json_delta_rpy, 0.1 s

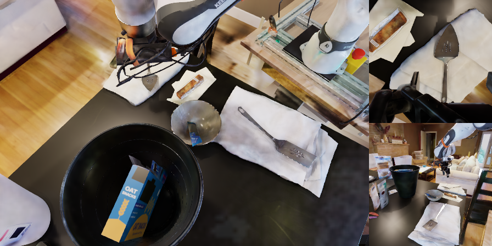R 560 -333 174, -12 -17 -98, 82 -58 0, 88. Camera 816 124 737, -30 -34 -89, -74 67 0

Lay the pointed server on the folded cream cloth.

{"done": true}
